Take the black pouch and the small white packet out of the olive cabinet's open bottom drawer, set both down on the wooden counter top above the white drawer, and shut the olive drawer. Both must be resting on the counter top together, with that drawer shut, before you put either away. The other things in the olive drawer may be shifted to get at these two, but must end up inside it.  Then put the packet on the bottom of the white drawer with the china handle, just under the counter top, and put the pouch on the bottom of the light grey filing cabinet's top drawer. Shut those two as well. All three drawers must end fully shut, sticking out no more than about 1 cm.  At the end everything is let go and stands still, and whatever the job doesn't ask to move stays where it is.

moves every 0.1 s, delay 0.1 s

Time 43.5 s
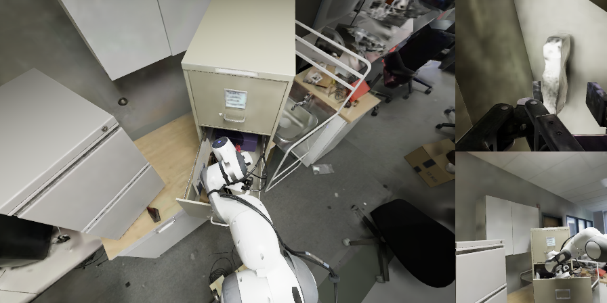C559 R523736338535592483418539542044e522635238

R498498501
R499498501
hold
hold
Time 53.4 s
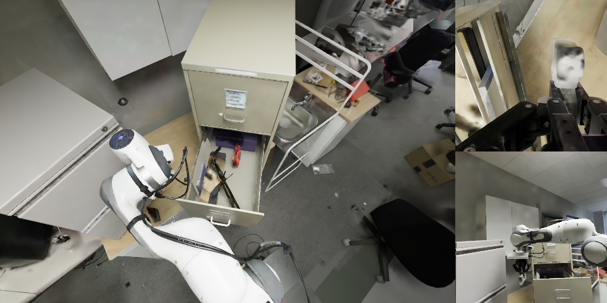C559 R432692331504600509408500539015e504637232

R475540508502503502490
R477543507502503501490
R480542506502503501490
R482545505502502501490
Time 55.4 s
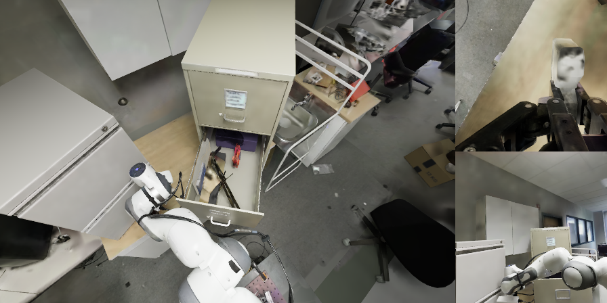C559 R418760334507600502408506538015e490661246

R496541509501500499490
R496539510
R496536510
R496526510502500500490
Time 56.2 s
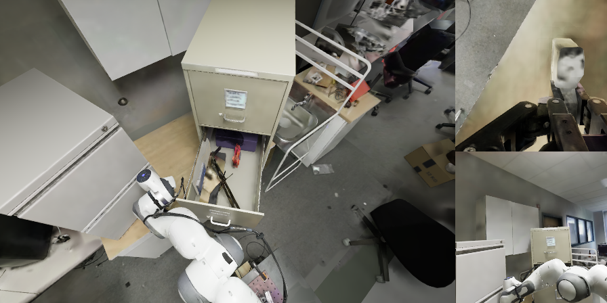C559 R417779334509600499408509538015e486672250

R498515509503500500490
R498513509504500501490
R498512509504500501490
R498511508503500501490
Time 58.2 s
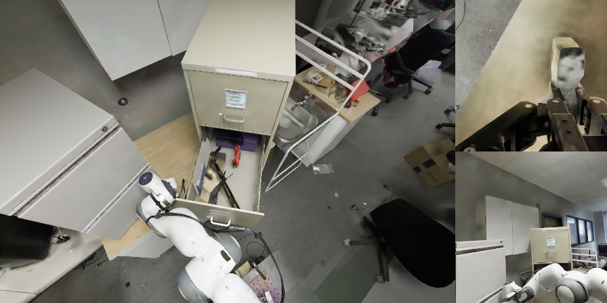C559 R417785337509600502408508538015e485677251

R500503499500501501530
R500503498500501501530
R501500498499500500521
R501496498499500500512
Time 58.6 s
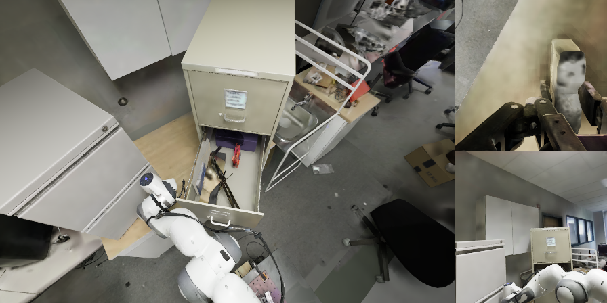C559 R417788337509600502408507538041e485678251

R500493499
R500492499
R500493498
R501494498
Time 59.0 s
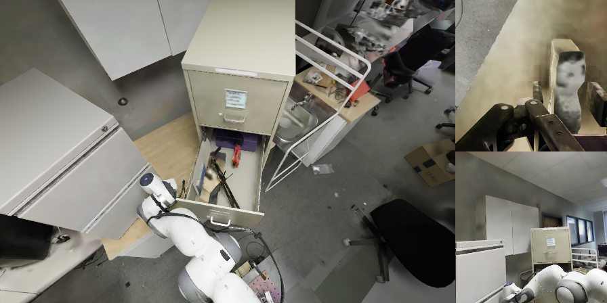C559 R417787337508600503408507538045e485678251

R502496497
R502498496
R502499496
R502500497
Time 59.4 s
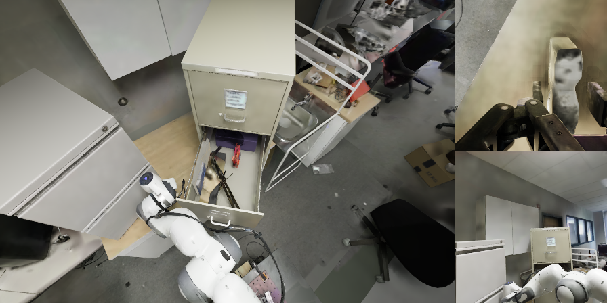C559 R417786337509600502408507538045e486677251

R499479496500499500500
R497457496
R495438487503496500500
R494428477504494500500
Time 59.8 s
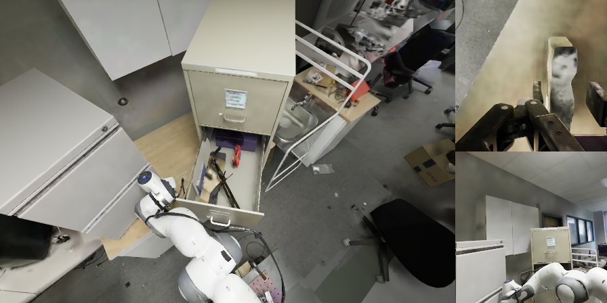C559 R415778337508600503408506538045e486672249

R498428463504493500500
R503432453504493499500
R512437447503494498500
R520440446503495498500
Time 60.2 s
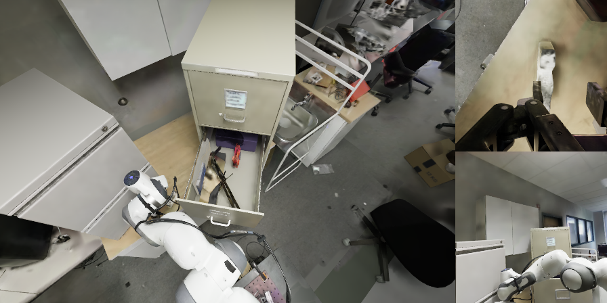C559 R412753326506600507405504531045e491654240

R530443446502496499509
R537445447502498499509
R546448450503498499507
R551449452503499499500
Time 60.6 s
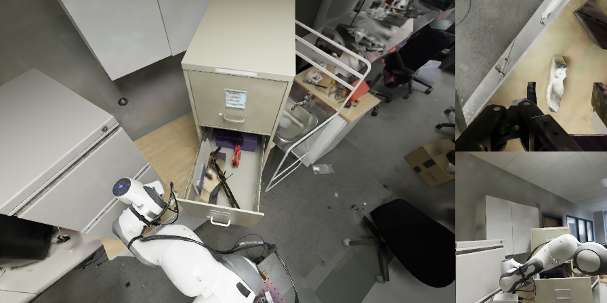C559 R418738314507599509404504528054e499639229

R557453455504499500500
R561455458504498500500
R559463466505498500500
R556469474504498501500
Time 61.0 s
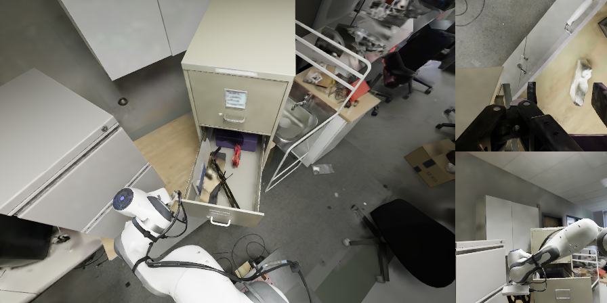C559 R432723301508599512404504527054e512627215

R552475480504498501500
R539484488503498501500
R538485492504497501500
R538485494504497501500
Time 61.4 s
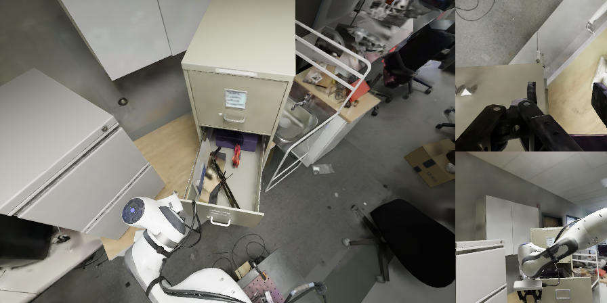C559 R446716295509599515404505526054e524621203

R542483494505497502500
R533485497504497502500
R535485497505497503500
R537485498506497503500
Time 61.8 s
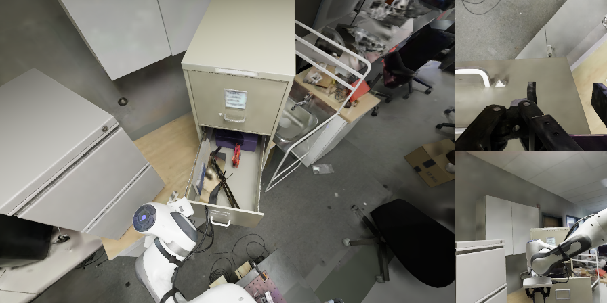C559 R456712292509598517403505525054e531619196

R542484499506496502500
R534487500505496503500
R535487501506496503500
R537487503507496503500
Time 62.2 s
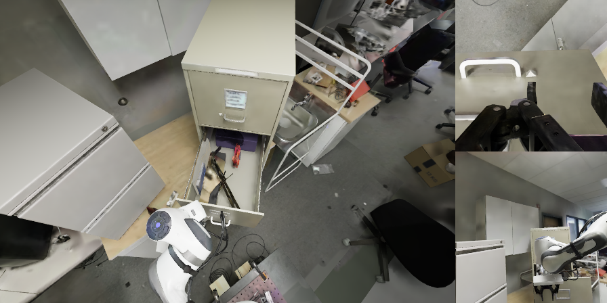C559 R467708290510597521403504524054e539619187

R541487504508496503500
R532489504506496503500
R534490506507496503500
R536490508508496503500
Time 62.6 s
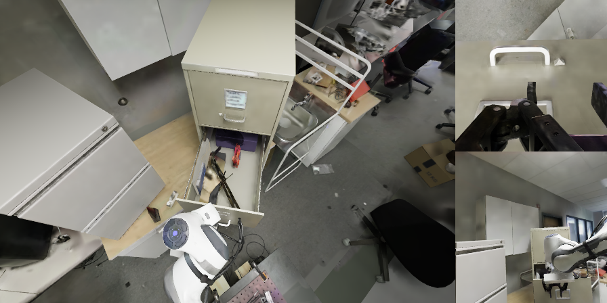C559 R480705290510596527403504522054e546621178

R538491511508496503500
R530493514506496503500
R519495517505496503500
R509497525504497503500
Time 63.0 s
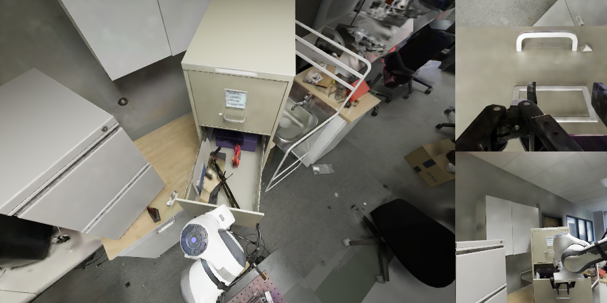C559 R490703291510595531402503521054e550622173

R505498533503497503500
R503499539502498503500
R503499543502498502500
R501498545502498501500
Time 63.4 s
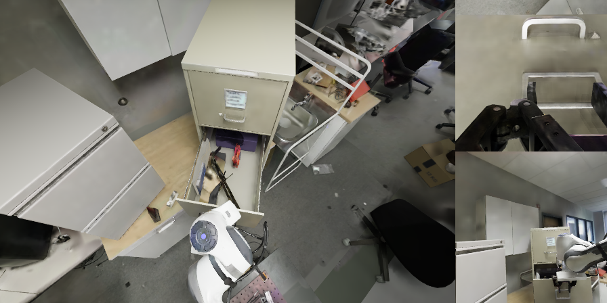C559 R493703296508594533402501521054e550622174

R499498545503498501500
R502497555505499501500
R505496568508499501500
R505496565508500501500
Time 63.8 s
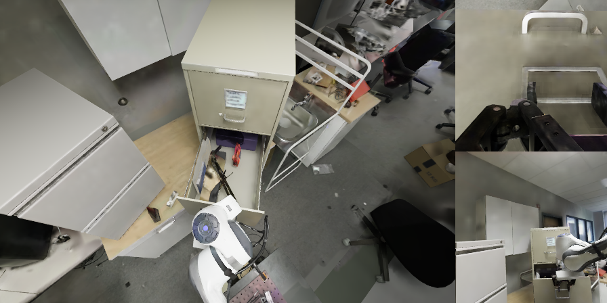C559 R493704301508594533402502519054e548621178

R506496573510500500500
R507495578511500500500
R508495583512500499500
R506495571510500500500
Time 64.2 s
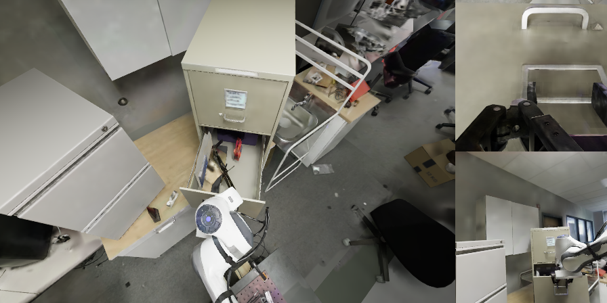C559 R495704313509591539402502519054e544620184

R504495562508500500500
R504495564509500500500
R505495569510499500500
R507495577512499500500
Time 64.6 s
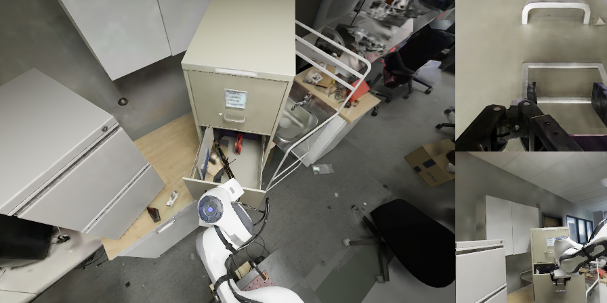C559 R497704321510590543402502519054e541619189

R505495569510500500500
R506495573511500500500
R506495576512500500500
R507494581513500500500
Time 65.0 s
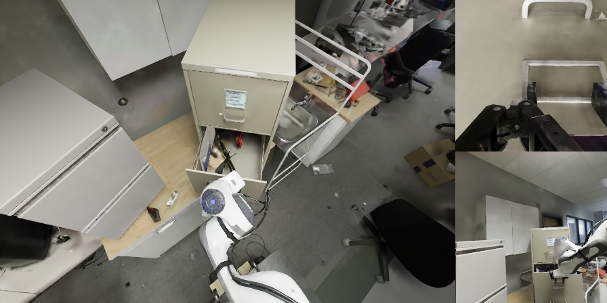C559 R499704332511587549402502519054e537619195

R505494571511500500500
R506494573511500500500
R506494576512500500500
R507494580513500500500
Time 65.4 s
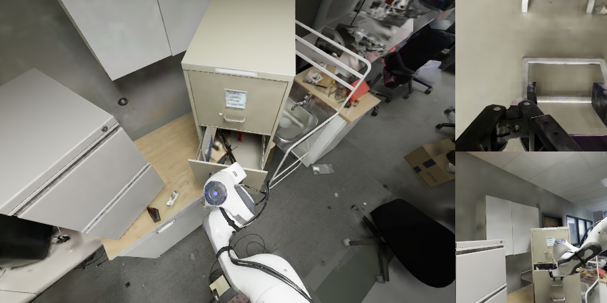C559 R501704344512583554402502519054e534620203

R505494570512500500500
R506494572512500500500
R506494575513500500500
R506494578513500500500
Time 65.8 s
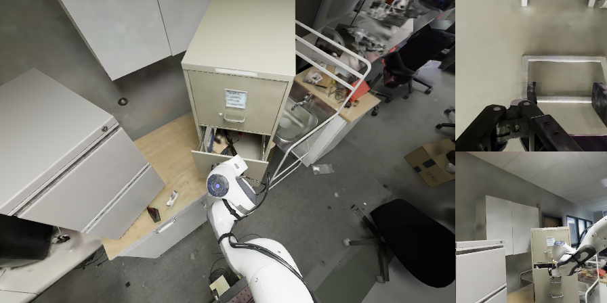C559 R504704355513579559402502519054e531622211

R507493582513500500500
R508493585512500500500
R505493572511500500500
R503493561509500500500
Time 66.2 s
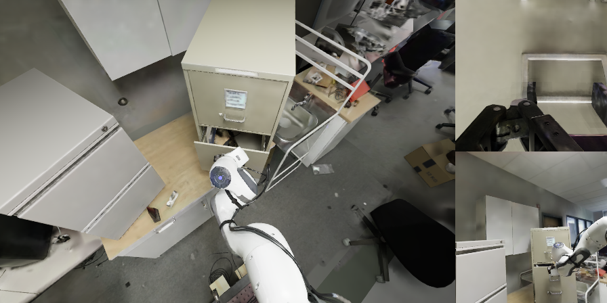C559 R506704370514575564402501520054e528625220

R503493557508499500500
R502493555507499500500
R503494556506499501500
R503494557506498501500
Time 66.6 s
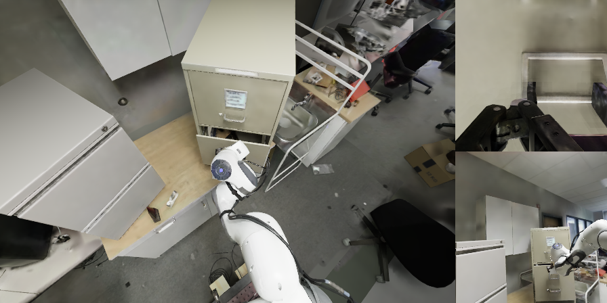C559 R508704376515574566402502520054e526627226

R503494558505498501500
R503494556505498501500
R501494550505498501500
R501494547505499500500
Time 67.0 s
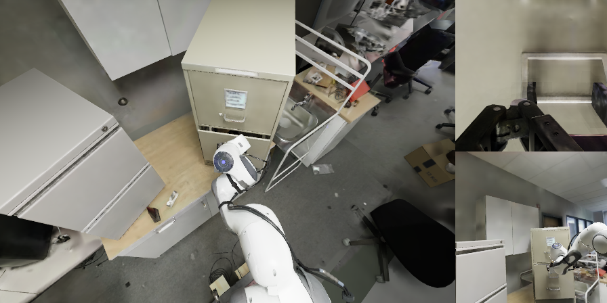C559 R509704384514574566402501520054e525630231

R500494543505499500500
R500494540505499500500
R499494535504498501500
R499494534504498501500
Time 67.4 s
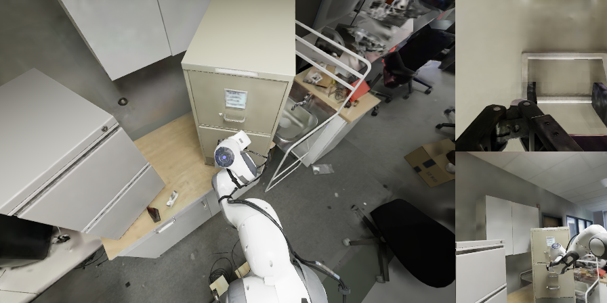C559 R510704388515573567402501520054e525632235

R499494534504498501500
R499494535504499500500
R499494535504499500500
R499494535504499500500
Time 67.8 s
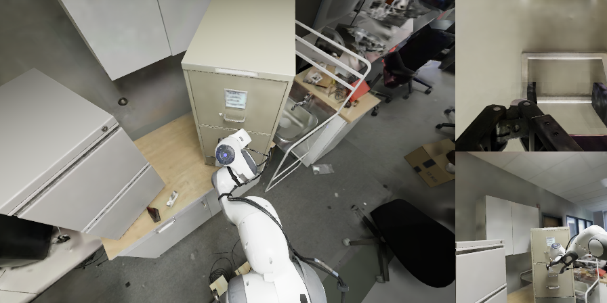C559 R510704389515574566402502520054e525633236

R499494535505499501500
R499494535506498501500
R499494535506498501500
R499494535506498501500
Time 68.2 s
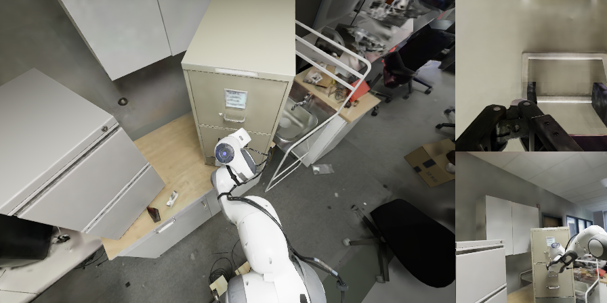C559 R510704389515574565402502520054e525633236

R499494535506499501500
R499494535506499501500
R499494535506499501500
R496494520505499501500
R493494505504499502500
R491494490503499502500
R491494488503499502500
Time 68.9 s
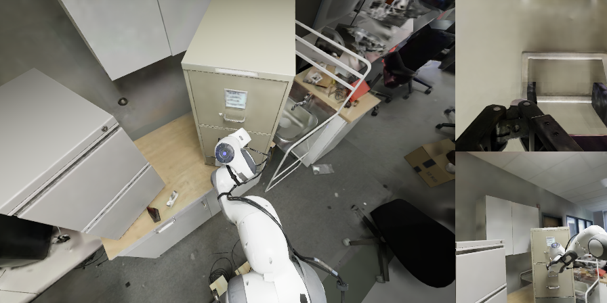C559 R510704389514574566402502520054e525633235

R489495474500499501500
R488496464499498501500
R489497460498498501500
R482503460495497501500
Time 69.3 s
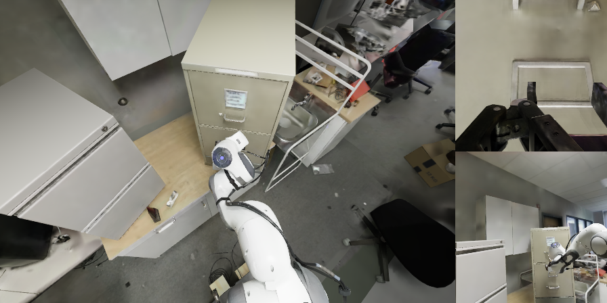C559 R505703382513575565402501518054e525630231

R476508463493496501500
R468513466491494500500
R472512474492494501500
R470513476492493501500
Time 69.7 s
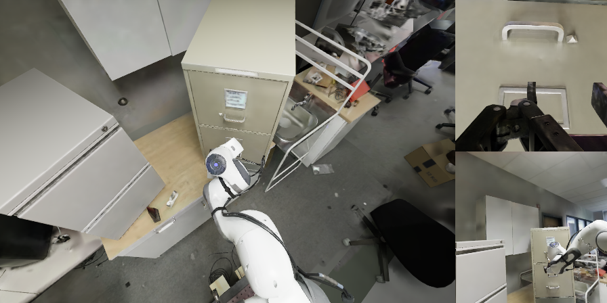C559 R497706372510580559401502514054e525627226

R469514477492493500500
R466515476491492500500
R470512480493493500500
R469512481493493501500
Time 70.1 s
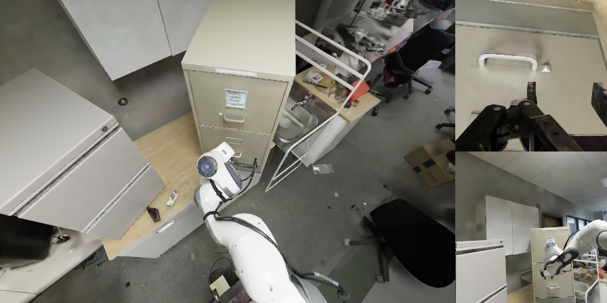C559 R487711365507584553400503508054e524627225

R468514480492493501500
R465516478492492501500
R471513483493493501500
R469514484494493501500
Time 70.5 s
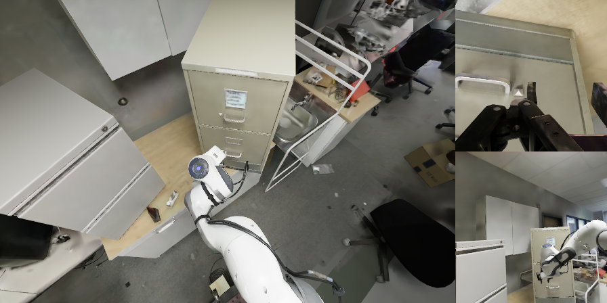C559 R478715358504588547400504501054e522627224

R468516484493493501500
R463519483493493502500
R468517488494494502500
R467518488494494502500
